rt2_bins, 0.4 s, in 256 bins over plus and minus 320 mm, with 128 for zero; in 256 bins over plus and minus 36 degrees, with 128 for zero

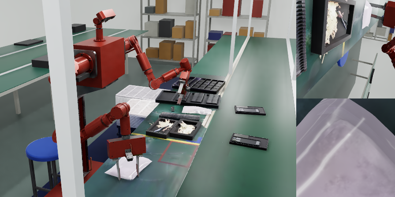R 380 -508 15, 11 -14 -98, -77 -64 1, 79. L 402 263 121, 5 -94 -34, 10 -33 94, 82. Camera 896 -1679 841, -32 88 -34, 94 34 0

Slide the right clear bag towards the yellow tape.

0 121 130 128 131 129 116 39 126 122 128 123 128 117 36
